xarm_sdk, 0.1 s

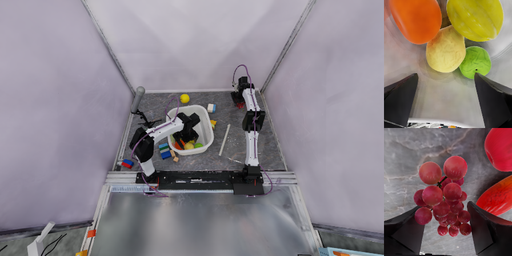R 565 -335 58, 39 -8 -92, 21 -96 17, 61. L 197 63 102, 1 5 -100, 57 -82 -4, 84. Camera -165 11 957, 49 3 -87, 1 -100 -3
right.set_servo_cartesian([565.1, -334.6, 57.6, 169.6, -21.4, 15.9])
right.set_gripper_position(624)
left.set_servo_cartesian([197.3, 62.6, 101.6, -177.7, -2.0, 34.6])
left.set_gripper_position(848)

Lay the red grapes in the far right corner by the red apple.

right.set_servo_cartesian([589.0, -349.7, 37.8, 168.2, -27.5, 11.3])
right.set_gripper_position(208)
left.set_servo_cartesian([198.5, 63.2, 102.5, -177.7, -2.1, 34.5])
left.set_gripper_position(850)
